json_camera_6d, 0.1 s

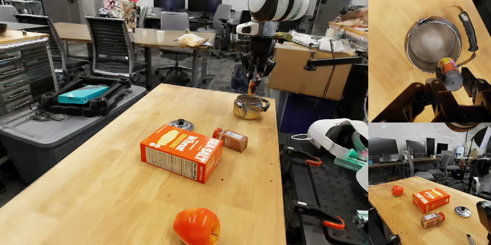R 262 -153 904, -3 88 48, 62 39 -68, 27. Camera 423, 4 -89 -46
{"arm": {"position": [0.262, -0.153, 0.904], "rotation": [0.782, -0.275, 0.559, 0.622, 0.390, -0.679], "gripper": 0.027}}

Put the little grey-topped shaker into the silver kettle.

{"arm": {"position": [0.260, -0.155, 0.922], "rotation": [0.763, -0.271, 0.587, 0.645, 0.378, -0.664], "gripper": 0.000}}
